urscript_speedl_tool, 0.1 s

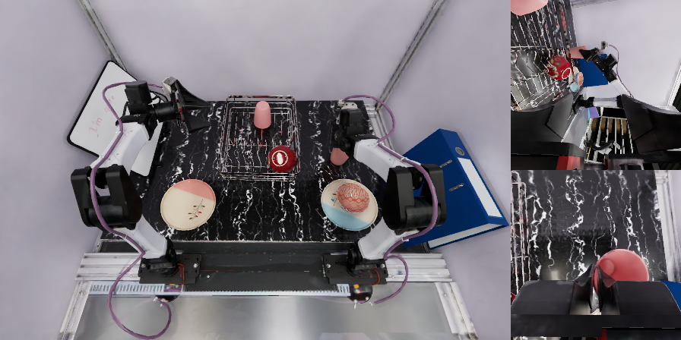R 304 731 567, 12 64 76, 99 -6 -11, 6. L -162 544 527, 91 14 38, 18 -98 -7, 86. Camera 854, -1 86 51, 100 1 0

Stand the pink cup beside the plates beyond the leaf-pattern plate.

speedl(in_tool([0.000, 0.000, 0.000, 0.00, 0.00, 0.00]), a=5) # right
rq_move(175) # right
speedl(in_tool([0.000, 0.000, 0.000, 0.00, 0.00, 0.00]), a=5) # left
rq_move(2) # left
